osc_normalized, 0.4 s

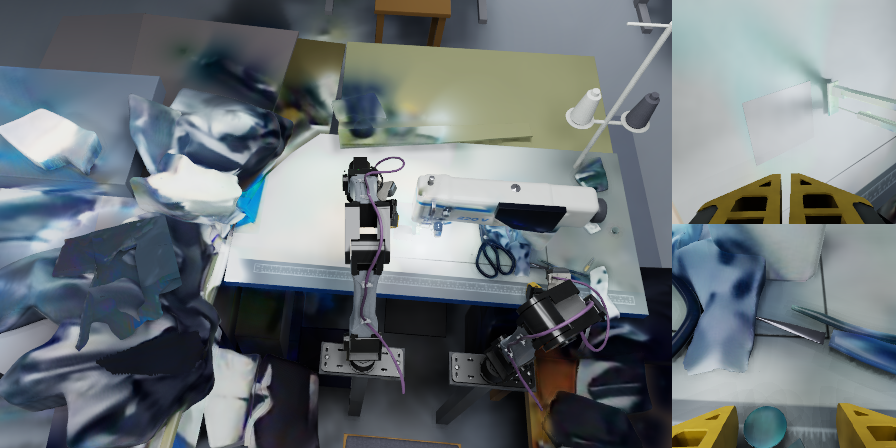R 233 -306 29, 85 1 -53, 5 -100 5, 42. L 374 101 53, 3 -56 -83, -10 -83 55, 0. Camera -347 198 1369, 47 4 -88, 8 -100 0

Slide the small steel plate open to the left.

[-0.001, 0.032, -0.074, 0.074, 0.045, 0.014, 0.10, 0.004, -0.104, -0.173, 0.011, -0.005, -0.003, 1.00]
